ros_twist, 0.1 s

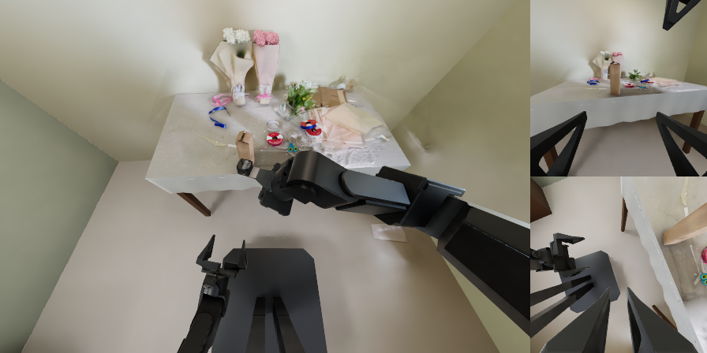R 369 25 264, 14 41 -90, 95 -32 0, 23. L 279 145 104, 98 -16 14, -16 -99 -1, 99. Base. Camera 218 25 630, 50 0 -86, 0 -100 0

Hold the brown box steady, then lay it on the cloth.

right_twist: {linear: {x: 0.000, y: 0.000, z: 0.000}, angular: {x: 0.00, y: 0.00, z: 0.00}}
right_gripper: {position: 0.024}
left_twist: {linear: {x: 0.000, y: 0.000, z: 0.000}, angular: {x: 0.00, y: 0.00, z: 0.00}}
left_gripper: {position: 0.099}
cmd_vel: {linear: {x: 0.049, y: 0.006}, angular: {z: -0.02}}
